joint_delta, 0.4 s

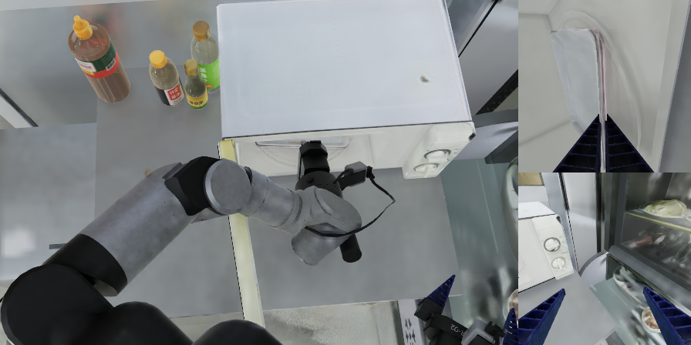R joints 10 -20 5 -136 -9 39 -82, 441 -220 243, 96 15 -24, 16 -99 4, 103. L joints -77 19 -101 -59 33 82 52, 521 209 67, 60 56 -58, -45 -37 -81, 7. Camera 138 9 1124, 24 21 -95, 66 -76 0

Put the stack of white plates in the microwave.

L498500499500499504500493
